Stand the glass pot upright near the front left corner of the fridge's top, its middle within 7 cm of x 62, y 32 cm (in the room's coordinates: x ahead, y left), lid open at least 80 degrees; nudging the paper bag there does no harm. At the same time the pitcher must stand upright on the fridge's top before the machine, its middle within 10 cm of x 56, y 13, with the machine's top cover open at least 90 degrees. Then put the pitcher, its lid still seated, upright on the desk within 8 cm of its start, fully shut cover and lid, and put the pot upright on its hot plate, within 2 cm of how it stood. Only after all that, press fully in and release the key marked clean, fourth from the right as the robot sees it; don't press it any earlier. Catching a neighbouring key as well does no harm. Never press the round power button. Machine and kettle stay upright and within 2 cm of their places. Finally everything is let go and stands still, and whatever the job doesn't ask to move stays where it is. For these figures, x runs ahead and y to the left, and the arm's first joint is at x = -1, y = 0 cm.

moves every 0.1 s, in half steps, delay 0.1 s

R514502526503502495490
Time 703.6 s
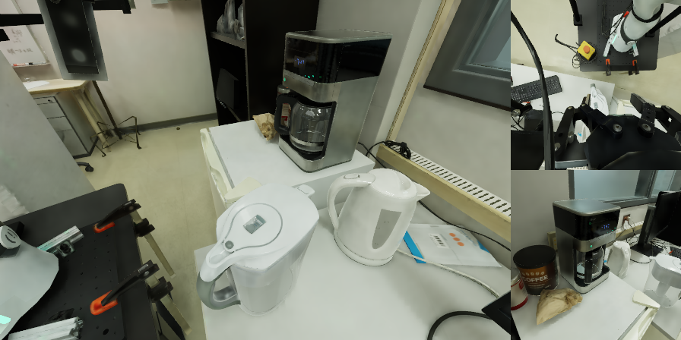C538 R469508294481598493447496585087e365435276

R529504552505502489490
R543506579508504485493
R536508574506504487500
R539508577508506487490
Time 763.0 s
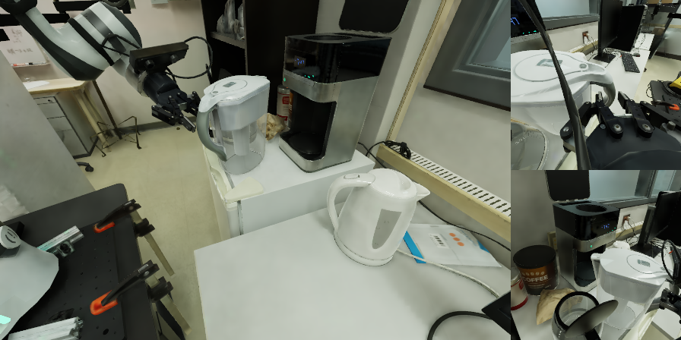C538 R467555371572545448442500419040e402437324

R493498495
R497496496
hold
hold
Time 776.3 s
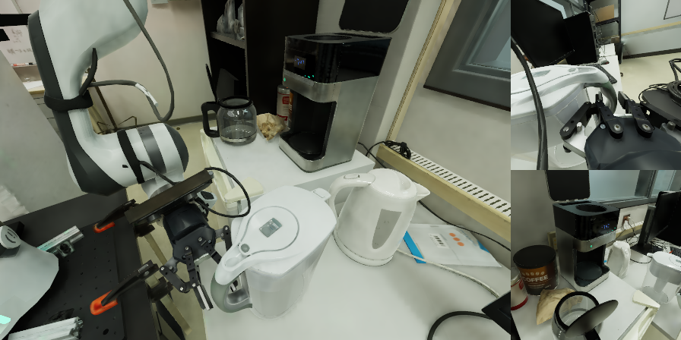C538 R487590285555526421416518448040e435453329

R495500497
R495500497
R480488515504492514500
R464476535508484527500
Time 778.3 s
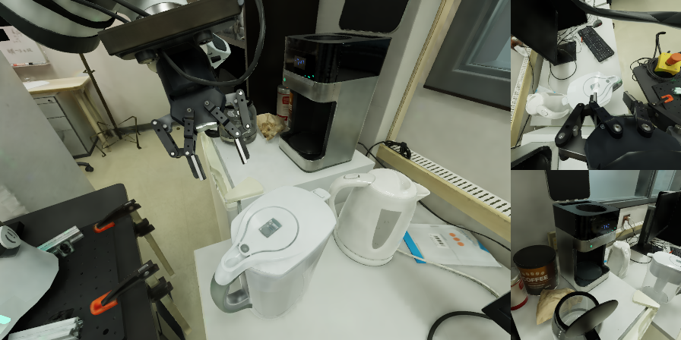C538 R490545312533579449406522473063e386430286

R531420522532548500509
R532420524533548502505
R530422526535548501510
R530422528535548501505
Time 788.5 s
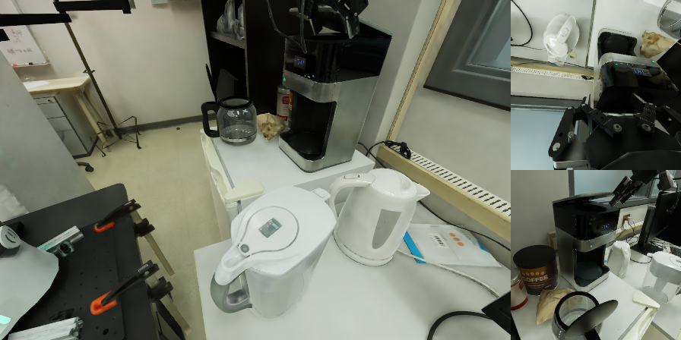C538 R545512384547583530446499584088e415435307

R440516462495506505500
R449506467496504501500
R447504467
R451500470
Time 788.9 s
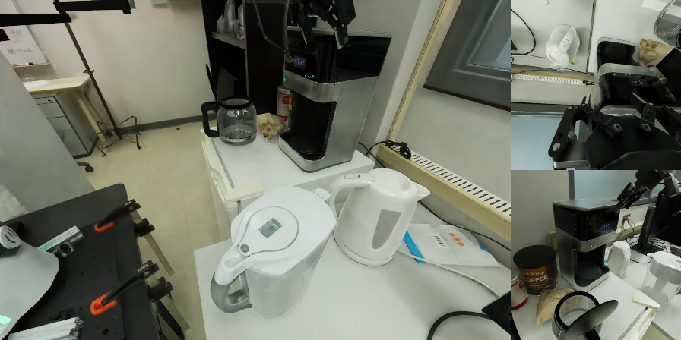C538 R539515381545585528448499585088e412434306

R456498472
R458498476
R460500477
R463500479
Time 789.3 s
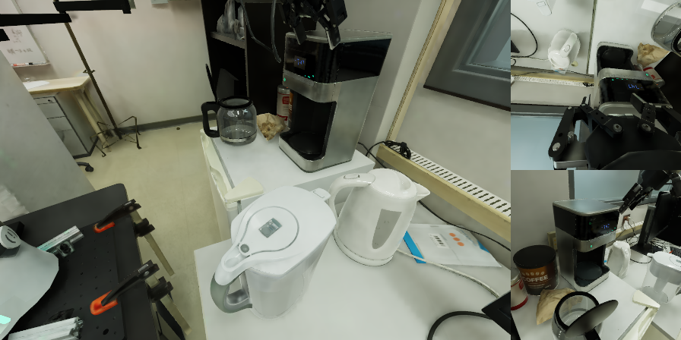C538 R535515379545585528448499585088e408432304

R465500479
R467500478
R471500482
R478500485
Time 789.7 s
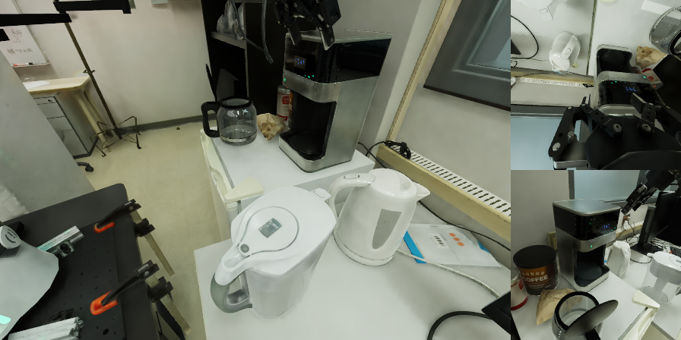C538 R532515378545585528448499586088e406431302

R482500486
R484500490
R486500490
R486500490
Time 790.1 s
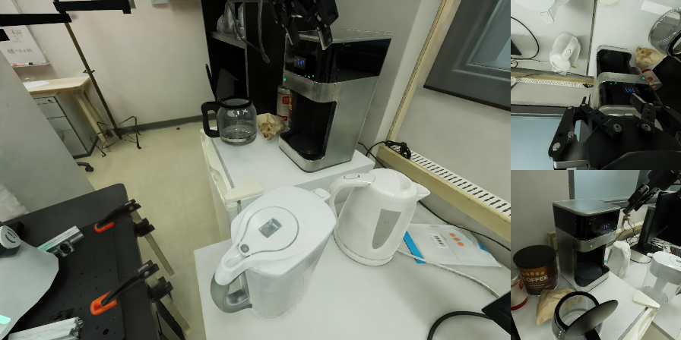C538 R531515377545585528448499586088e405431301

R487500492
R491500493
R495500495
hold
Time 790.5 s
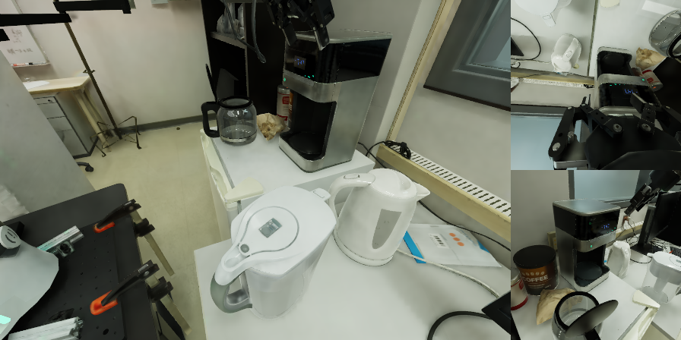C538 R529515376546585527449500586088e403431301

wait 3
R503500504
hold
hold
R504500501
R504500501
R504500501
R497502508e503500504
R480506529502494502500e497500505
R451512557503486504500e491500507
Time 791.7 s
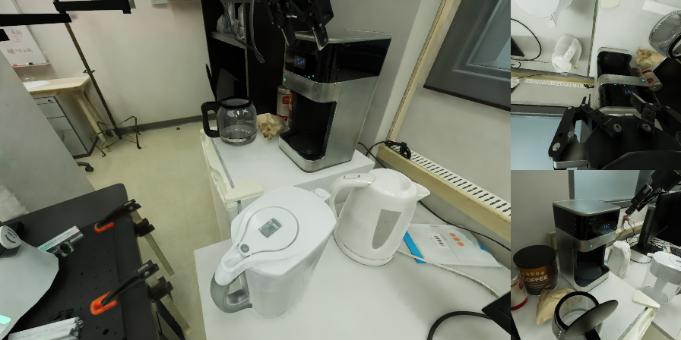C538 R529515377546585527449500586088e403431301

R417520588505476503500e481498509
R384530607507468505500e469498512
R356538615507462505500e457496512
R337546607505458503500e447496513
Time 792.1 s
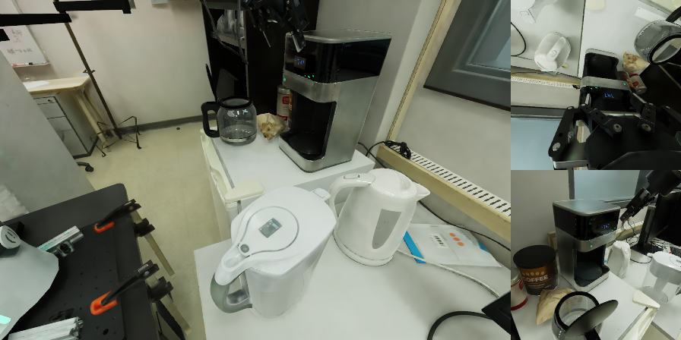C538 R517517391541585534440498580088e401431302

R327552593502458502500e437496513
R325558575500458498500e431496514
R330566552495462497500e427498514
R343570532493466495500e430500516
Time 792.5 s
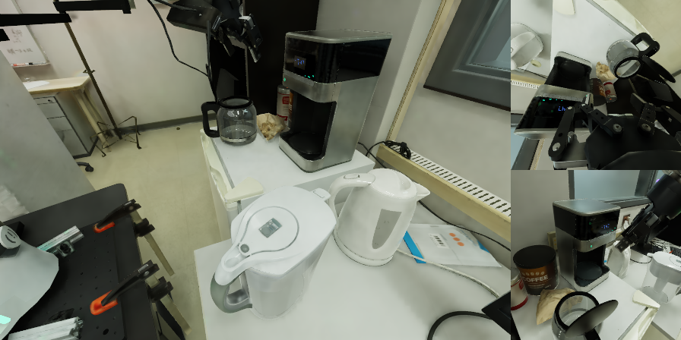C538 R488527411529585544422494563088e394430306

R364572513489470493500e432502518
R389566497489474493500e438504517
R417556487491480493500e447504513
R449538483493488493500e457504510
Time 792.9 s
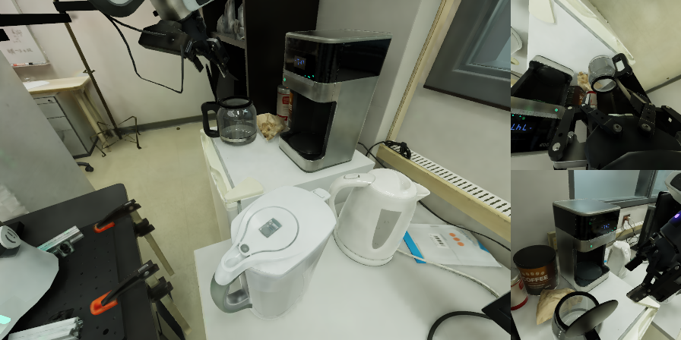C538 R468537415523586545414497551088e388431308

R477520483495494495500e469502506
R496506484497498496500
R502498488
R505496489
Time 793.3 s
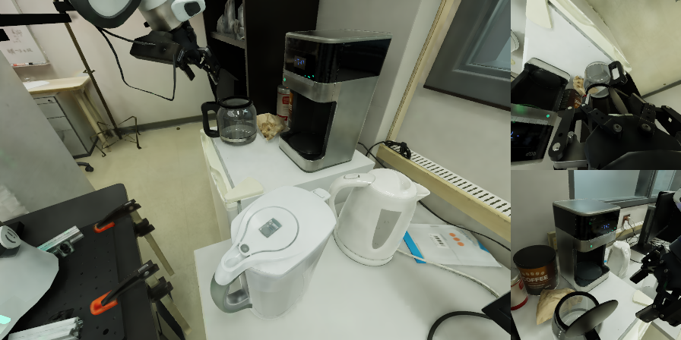C538 R465540414523587544413499549088e386431309

R501498492
R499498492
R499498494
R499498494
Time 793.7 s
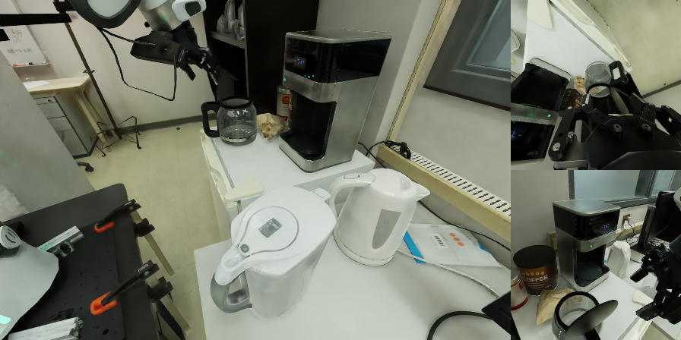C538 R465540413524587544413499549088e385431309

R499498496
hold
hold
hold
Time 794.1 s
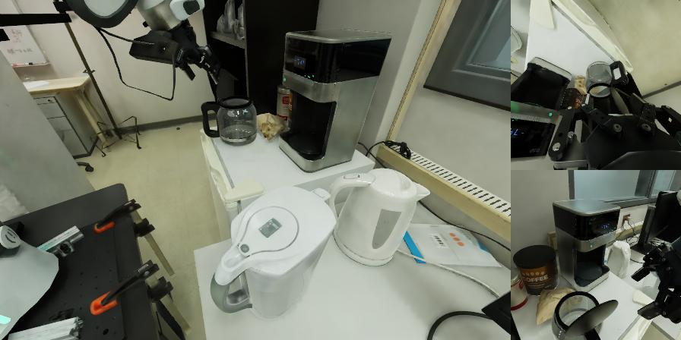C538 R465540412525586544413500549088e383431309

hold
hold
R500514528500498500478
R504526556500500500478
R507532568498500502481
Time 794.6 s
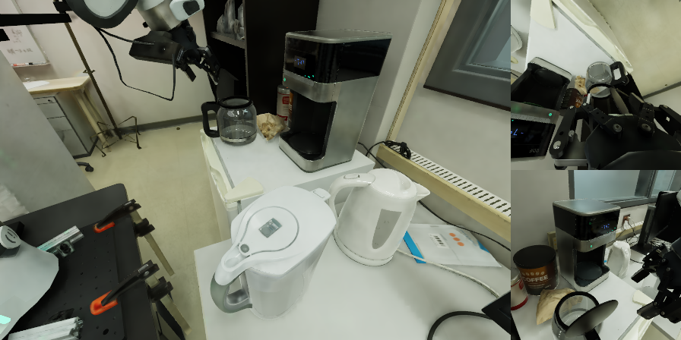C538 R465541413525587543412502548079e385431309

R508524576505502503492
R510508569513500506500
R508494557517500508500
R511492563517500508489
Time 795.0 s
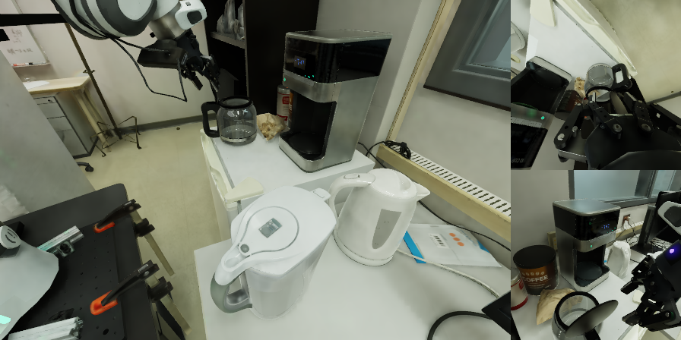C538 R466546418527588539412505548066e397432311

R512496561513500506488
R521508576511502507491
R536516568509500507500
R552524557507500509500
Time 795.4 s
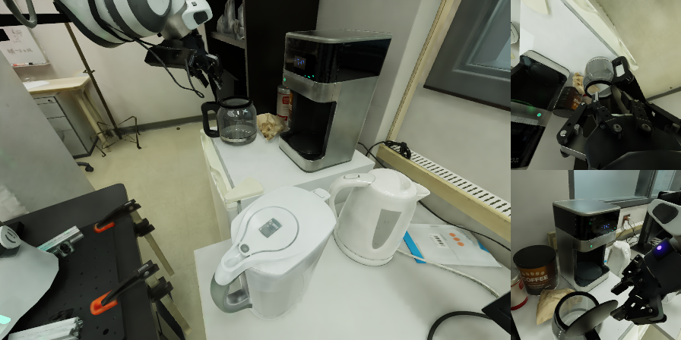C538 R469545424527587542413504548054e409433309

R556536543508500511500
R553546531508500515500
R538560523511502519500
R523570517511502523500
